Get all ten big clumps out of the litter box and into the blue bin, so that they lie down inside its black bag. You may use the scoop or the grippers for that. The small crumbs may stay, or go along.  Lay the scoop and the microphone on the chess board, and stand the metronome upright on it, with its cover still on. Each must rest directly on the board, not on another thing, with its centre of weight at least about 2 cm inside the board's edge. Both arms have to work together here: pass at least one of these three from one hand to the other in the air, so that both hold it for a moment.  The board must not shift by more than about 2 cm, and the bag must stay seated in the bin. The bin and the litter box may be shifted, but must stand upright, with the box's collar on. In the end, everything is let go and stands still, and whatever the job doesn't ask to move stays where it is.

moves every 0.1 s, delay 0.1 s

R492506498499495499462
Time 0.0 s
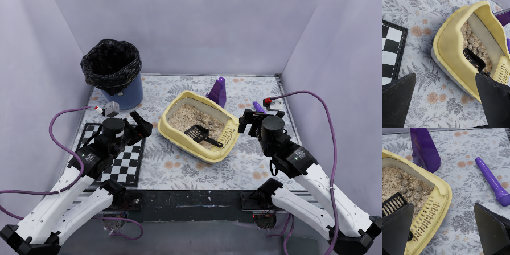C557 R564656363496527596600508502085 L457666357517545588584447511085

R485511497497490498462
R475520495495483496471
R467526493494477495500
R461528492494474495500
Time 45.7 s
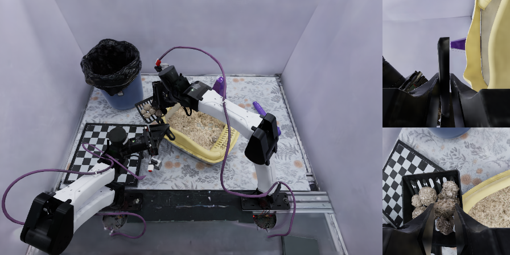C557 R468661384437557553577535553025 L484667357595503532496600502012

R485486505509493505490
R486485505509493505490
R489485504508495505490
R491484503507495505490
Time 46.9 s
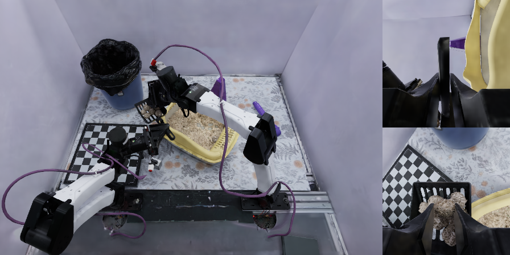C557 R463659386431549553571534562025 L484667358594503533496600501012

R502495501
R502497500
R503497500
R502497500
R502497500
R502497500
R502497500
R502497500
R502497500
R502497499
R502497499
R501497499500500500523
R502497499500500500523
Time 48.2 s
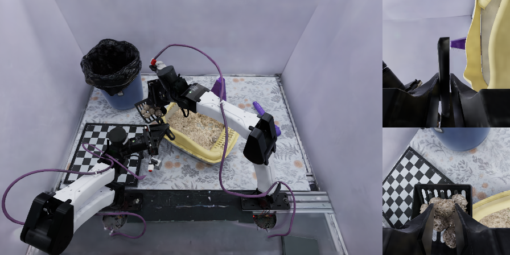C557 R463658386430549553571534562026 L484667357594503533496600502012

R502498499500500500522
hold
hold
hold
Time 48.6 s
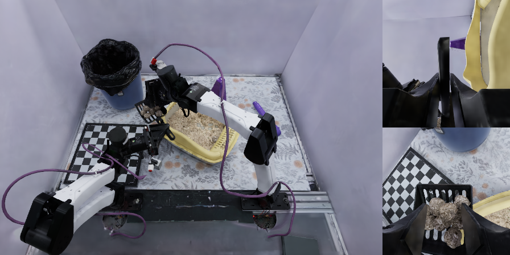C557 R463657385430548553571534562047 L484667357594503533496600501012

hold
R513497497499501498507
R525492495498502496507
R538489492497503495506
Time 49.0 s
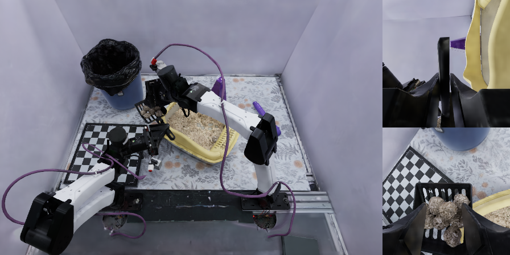C557 R464657385431549553571534562051 L484667357594503533496600501012

R546488493497503494500
R537496496497503494500
R536505495497501492500
R536514493496499489500
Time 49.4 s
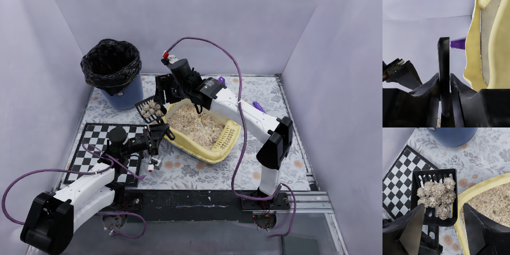C557 R476649383433550555574533559054 L484667357594503533496600502012

R542523490496497485500
R547522489496495483500
R545525489496493481500
R541530489496491480500
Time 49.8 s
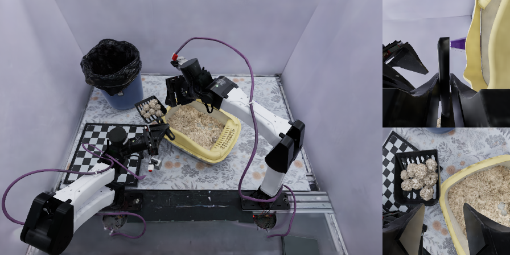C557 R490650380439559553577525559054 L484667357594503533496600502012

R537540492495489478500
R536549494493489477500
R534552496492489477500
R533553496491489477500
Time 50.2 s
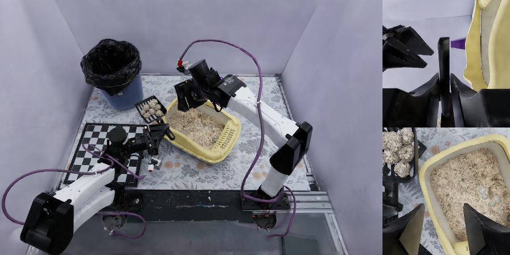C557 R499657379446569548576515564054 L484667357594503533496600502012

R532554496490489477500
R531556497489490477500
R532560497487490477500
R533563497486491477500
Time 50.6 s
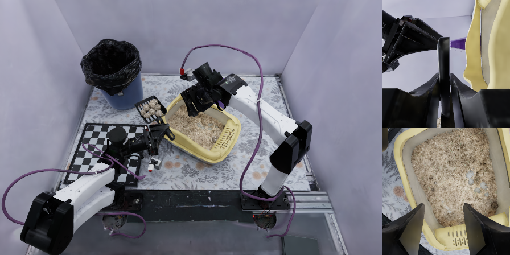C557 R509666378456580540572504569054 L484667357594503533496600502012

R534562495485491477500
R535558494485491478500
R535555492485491479500
R537555491484491479500
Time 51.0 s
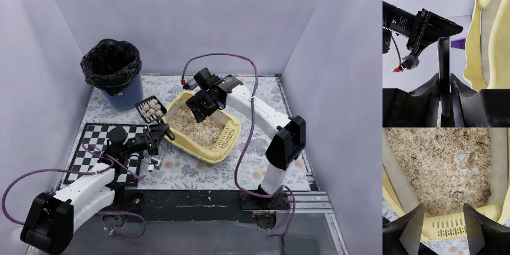C557 R517676378467589531568499573054 L484667357594503533496600502012

R537555490483491479500
R537555490483491478500
R534556490483491479500
R531553489484491481500
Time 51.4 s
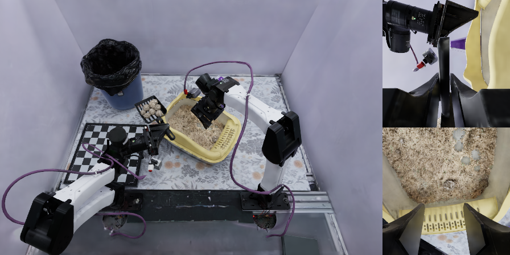C557 R526688377481596519562497579054 L484667357594503533496600502012

R525544490486493484500
R520540491487494486500
R516536492488495488500
R515536491488495489500
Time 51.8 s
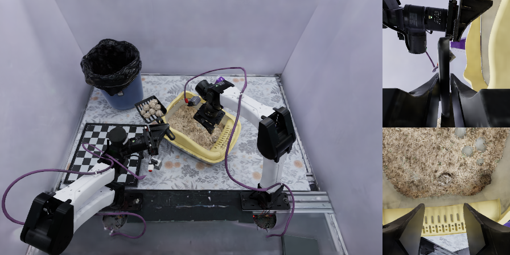C557 R530696376489599511557497582054 L484667357594503533496600502012

R515534491488496490500
R514529491490497491500
R513527491490497492500
R512527490490498492500
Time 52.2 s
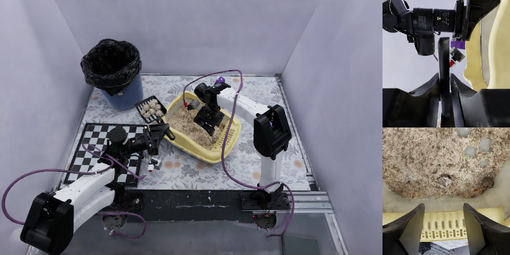C557 R531700376492599508554498584054 L484667357594503533496600502012

R511528490490498492500
R511530490489498492500
R510529490490498492500
R510525491491498493500
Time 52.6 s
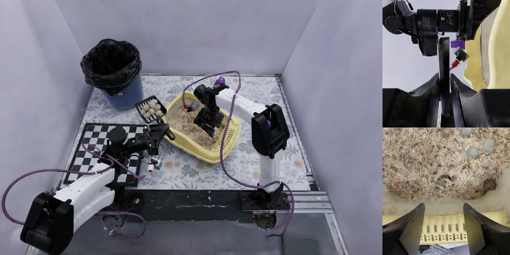C557 R531702376494600505553499585054 L484667357594503533496600502012

R510522491492499493500
R509519491492499494500
R509519491492499494500
R509519491492499494500
R509519492493499494500
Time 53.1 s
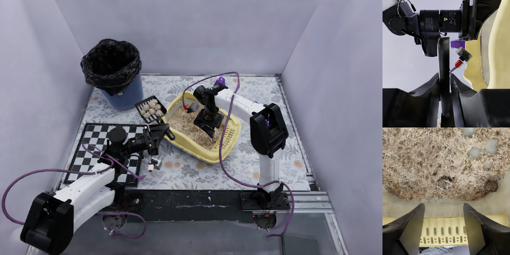C557 R531704376495600504553499585054 L484667357594503533496600502012

R508517492493499495500
R507511494495500496500
R505503496498500498500
R503499498
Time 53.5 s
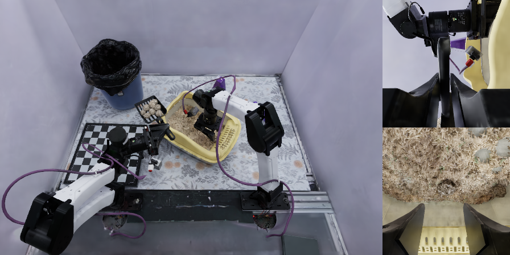C557 R533709374499600499552502586054 L484667357594503533496600502012

R502498499
R501497500
R500497500
R500497500
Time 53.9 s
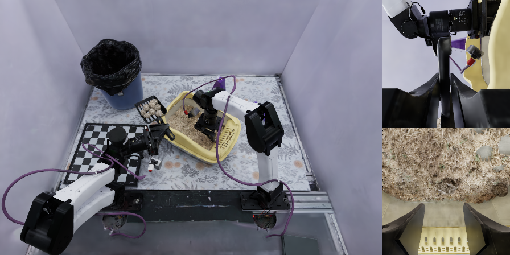C557 R533709374500600498552502585054 L484667357594503533496600502012

R499497501
R499497501
R499497501
R499497501
R499497501
R497506505502500502500
R495514510504500503500
R495523510504500503500
R496529510504500502500
R498529507502500501500
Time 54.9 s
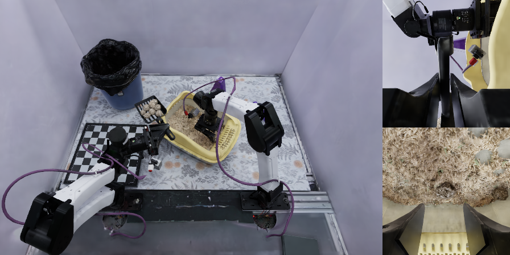C557 R533712374499600499552501585054 L484667357594503533496600502012

R499529504500500500500
R499524503
R500520502
R499515502
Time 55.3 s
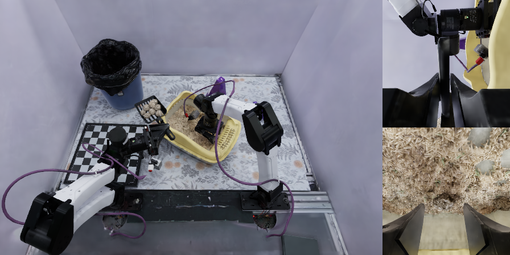C557 R534716375498600500552501585054 L484667357594503533496600502012

R499512502
R499511502
R500511501499500500460
R500510501499500500460
